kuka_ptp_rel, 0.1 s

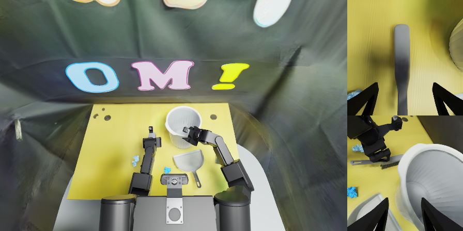R joints -29 22 24 -93 -31 45 55, 474 -68 289, 44 65 -62, 90 -36 26, 45. L joints 19 2 -9 78 0 12 -69, 510 146 125, 47 1 -88, 5 -100 2, 73. Camera -102 -6 1347, 56 1 -83, -1 -100 -2

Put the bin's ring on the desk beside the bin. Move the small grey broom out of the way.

R: PTP_REL {A1 -0.93, A2 -0.10, A3 0.71, A4 0.83, A5 -0.76, A6 1.03, A7 0.50}
R: GRIP(44.3)
L: PTP_REL {A1 0.37, A2 -0.07, A3 -0.04, A4 -0.71, A5 0.13, A6 -0.19, A7 -0.09}
L: GRIP(73.5)
